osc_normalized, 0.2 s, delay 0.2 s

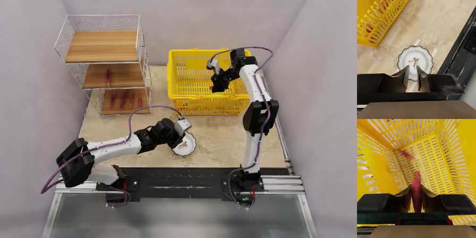R 459 -176 172, 18 65 -74, 95 -31 -5, 29. L 198 2 101, 40 -67 -62, -84 -54 4, 21. Camera -162 17 957, 48 -1 -88, 0 -100 1

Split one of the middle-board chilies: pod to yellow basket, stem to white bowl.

[0.038, -0.048, -0.143, -0.060, 0.008, 0.023, 0.38, 0.068, 0.118, 0.079, -0.020, -0.034, 0.139, 0.49]
